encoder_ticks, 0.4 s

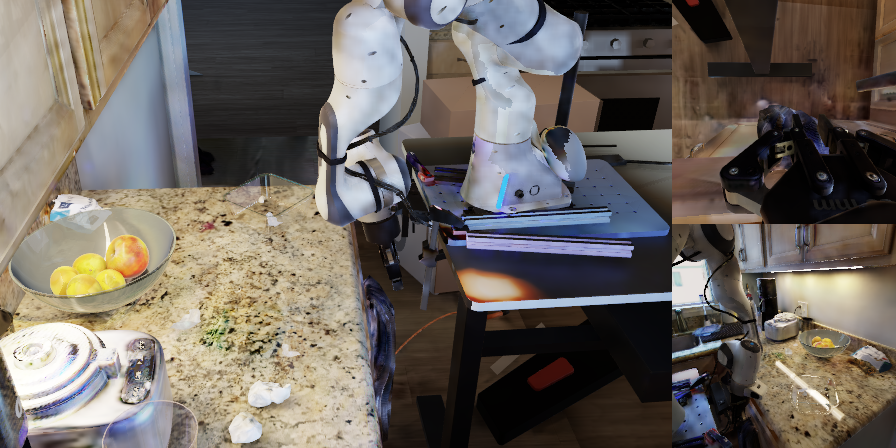R joints 37 48 -13 -147 102 156 -76, 202 32 -82, -27 10 -96, 5 99 9, 25. Camera 468 1233 796, -10 -85 -51, -99 11 0
2469,2597,1898,374,3203,3825,1187,25

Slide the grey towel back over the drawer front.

2461,2730,1920,475,3258,3822,1161,26
